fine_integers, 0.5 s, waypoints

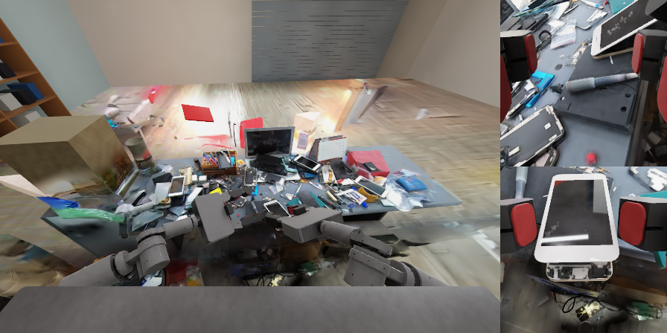R 591 -141 67, 65 28 -70, 36 -93 -3, 59. L 631 -16 83, 56 -73 -39, -81 -39 -43, 106. Base. Camera 131 1 756, 75 0 -66, 0 -100 0
59094,-14053,6680,-27090,-4898,-11187,5875,63054,-1572,8301,18639,-15808,15734,10600,0,0,0

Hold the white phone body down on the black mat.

60361,-13745,8249,-28178,-5006,-9051,4777,63190,-2278,8236,18631,-15739,15727,10600,12,0,1
